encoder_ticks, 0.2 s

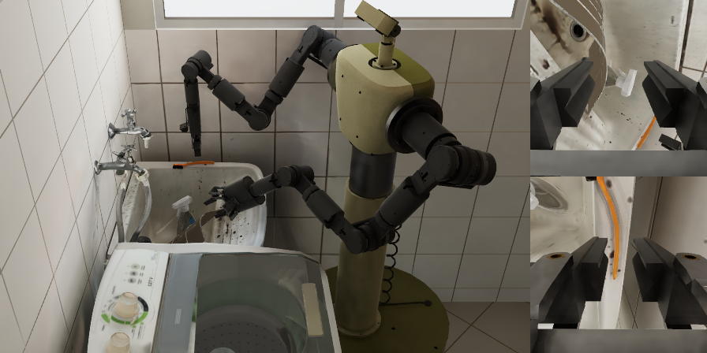R joints -53 93 123 -98 -36 123 -33, 434 -499 351, -5 -14 -99, -25 -96 15, 21. L joints -109 -110 161 -78 10 57 -124, 473 -158 337, 49 -60 -63, 48 -42 77, 41. Camera 871 1411 1560, -28 -78 -56, -94 34 0
1441,3110,3442,928,1636,3442,1677,21,803,793,3882,1162,2158,2692,635,41

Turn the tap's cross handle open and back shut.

1500,3113,3408,943,1596,3477,1684,23,811,835,3890,1006,2144,2811,642,43
